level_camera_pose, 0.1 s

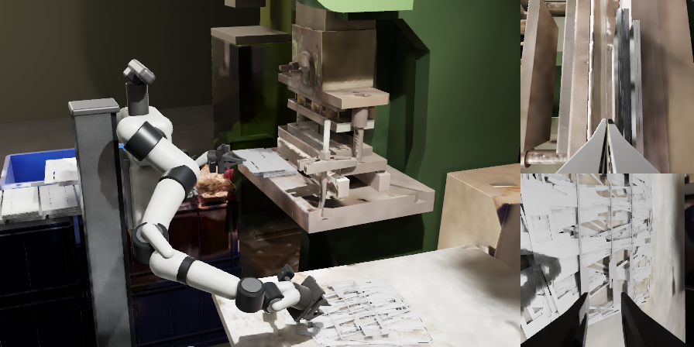R 161 837 1307, 64 58 49, 62 -77 10, 26. L -63 720 2107, 96 0 -28, -1 100 -1, 1. Camera 915, 0 34 94, 100 0 0
R540709577564558549562423510026 L484680777596500472499600499001

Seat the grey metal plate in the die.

R540709577564558549562422510026 L485674778594500466500600499000
